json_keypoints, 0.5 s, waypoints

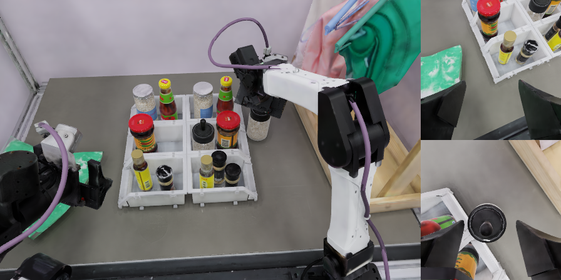R 464 -205 118, 59 -39 -70, -54 -84 2, 85. L 195 222 202, 84 -34 -41, -38 -93 0, 81. Camera -197 -7 765, 64 -4 -76, -6 -100 0
{"right": {"points": [393.4, -157.7, 202.8, 492.5, -160.9, 117.3, 436.0, -249.2, 119.4]}, "left": {"points": [94.0, 263.3, 251.4, 176.1, 175.0, 201.9, 214.4, 269.0, 202.0]}}

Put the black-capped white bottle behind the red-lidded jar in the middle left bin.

{"right": {"points": [396.5, -156.7, 194.1, 496.4, -157.4, 108.8, 439.5, -247.6, 109.5]}, "left": {"points": [93.9, 263.4, 251.2, 176.0, 175.0, 201.6, 214.4, 269.6, 201.7]}}
